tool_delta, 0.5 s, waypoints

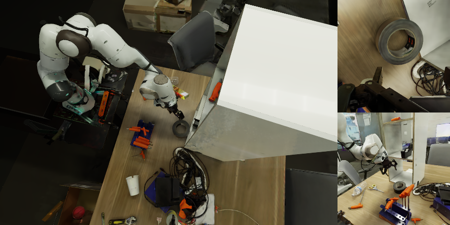R 44 1061 308, 25 93 -27, 67 -36 -64, 82. Camera 1271, 0 95 30, 100 0 0

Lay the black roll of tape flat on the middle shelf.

R491461583498463427500
